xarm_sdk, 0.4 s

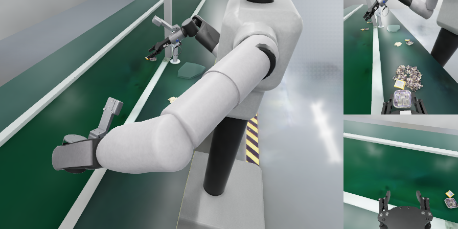R 468 -327 140, 80 20 -57, 25 -97 1, 70. L 350 223 67, -19 -78 -60, -97 24 -1, 50. Camera 65 684 663, 20 -71 -67, -96 -27 0
right.set_servo_cartesian([467.7, -327.2, 139.9, 179.3, -55.3, 15.1])
right.set_gripper_position(850)
left.set_servo_cartesian([350.5, 223.2, 67.4, -179.3, -53.2, -104.2])
left.set_gripper_position(599)

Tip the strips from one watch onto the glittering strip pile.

left.set_servo_cartesian([323.9, 156.2, 89.3, -168.9, -28.1, -119.6])
left.set_gripper_position(471)
